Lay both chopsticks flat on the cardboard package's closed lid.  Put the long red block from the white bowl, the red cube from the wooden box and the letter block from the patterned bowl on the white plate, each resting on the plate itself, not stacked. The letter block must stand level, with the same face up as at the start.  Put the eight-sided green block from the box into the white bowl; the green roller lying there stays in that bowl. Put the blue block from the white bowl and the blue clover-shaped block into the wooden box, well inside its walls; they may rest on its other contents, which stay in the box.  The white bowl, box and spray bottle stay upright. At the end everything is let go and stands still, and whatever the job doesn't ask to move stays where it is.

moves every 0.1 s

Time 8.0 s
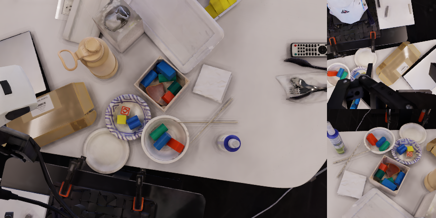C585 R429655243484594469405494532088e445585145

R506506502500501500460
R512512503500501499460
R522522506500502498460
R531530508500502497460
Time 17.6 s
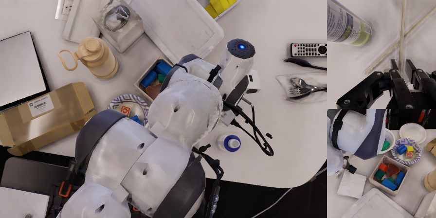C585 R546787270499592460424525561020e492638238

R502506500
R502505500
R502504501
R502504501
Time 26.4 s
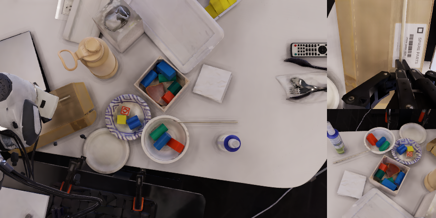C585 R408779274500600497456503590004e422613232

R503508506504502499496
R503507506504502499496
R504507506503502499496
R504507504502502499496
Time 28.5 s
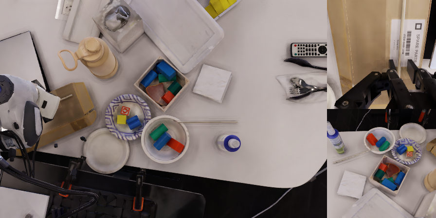C585 R409781276501600500458500591025e420615233

R500499499
R500499499
R500499499
hold
R501499499
hold
R505491495
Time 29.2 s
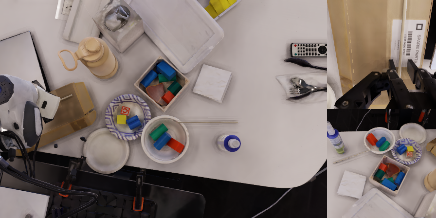C585 R409781275501600500458501591025e420615233

R508484492
R519478491499502501500
R529474491497503501500
R540475492496504502500
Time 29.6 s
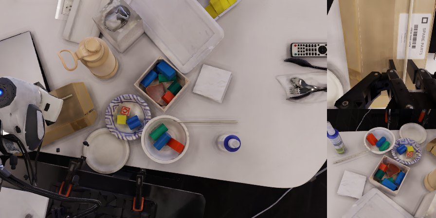C585 R413777273501600499459501591025e423611231

R547479492494504502500
R546483492494504502500
R545487492493503502500
R544491492493503503500
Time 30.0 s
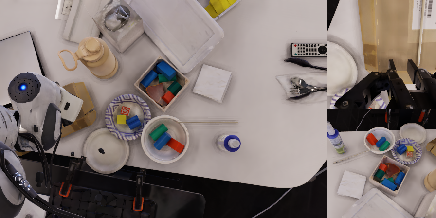C585 R428772272500600494462505592025e432606230

R544493493493503503500
R546494493493503503500
R546495492493503503500
R547496491493503503500
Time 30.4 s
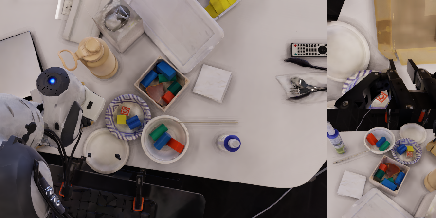C585 R442771270498599488466510593025e441605230

R533497493495502502500
R534497494495502502500
R536497494495502502500
R542497494494503502500
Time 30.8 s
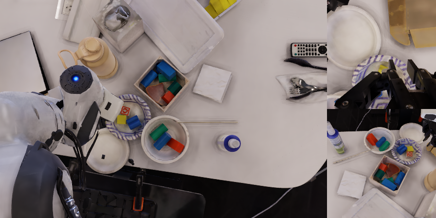C585 R451771268496599485468513594025e446604231

R534497497495502502500
R537498498495503502500
R539498499495503503500
R544499498494503503500
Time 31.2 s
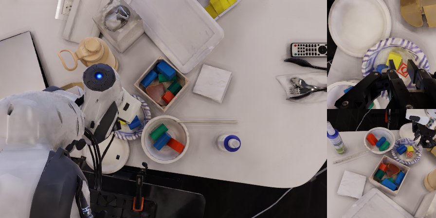C585 R463771266494598480471517594025e452604230

R535499500495502503500
R538500501495502502500
R540501501495502502500
R546502500494502503500
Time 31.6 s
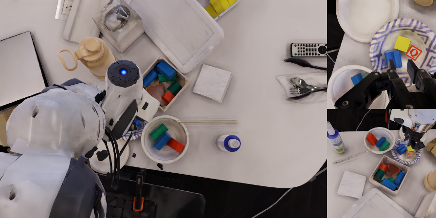C585 R474769265492597477473520594025e457604230

R537504500495502502500
R540506501495502502500
R543507501494502502500
R548508501493503503500
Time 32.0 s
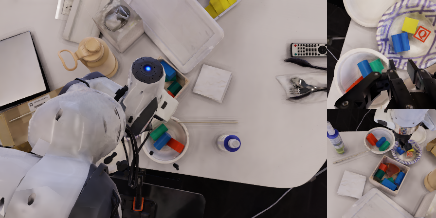C585 R485768264489596474475523594025e462605230

R539508502494502502500
R542509502494502502500
R544509502494502502500
R549509502493502502500
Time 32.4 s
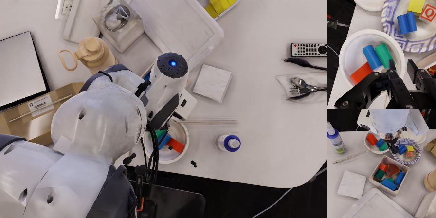C585 R496768264487595470478526594025e467607231

R540509502494502502500
R543510502494502502500
R545511502494502502500
R551511502493502503500
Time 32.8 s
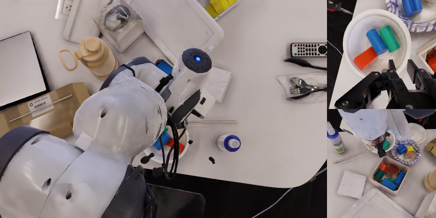C585 R507768264484593467480529593025e472611233

R542511502494502502500
R544513502494502502500
R546515502493502502500
R551516502493502503500
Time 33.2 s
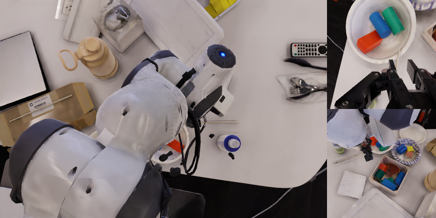C585 R518769265481591464482533593025e477616235

R542515502494501502500
R540518501494501502500
R536519500494501502500
R535519501494501502500
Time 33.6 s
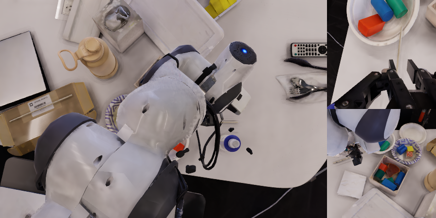C585 R527771265479590462483535592025e482622236

R533518501495501502500
R529517500495501502500
R525516500496501501500
R521515500496501501500
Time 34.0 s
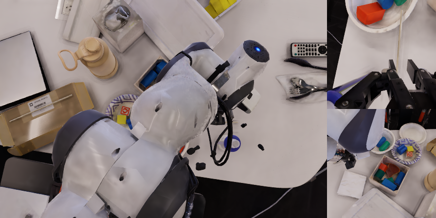C585 R533774266477589460484537592025e486628238

R518515499496500501500
R517514499496500501500
R516514498496500501500
R517514498496500501500
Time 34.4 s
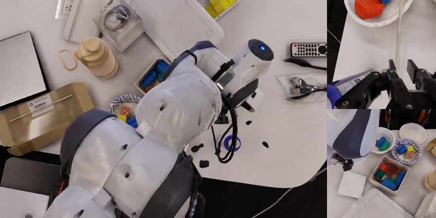C585 R536776266476588459484538591025e488631238

R515513498497500501500
R513511498
R511509497
R509508497
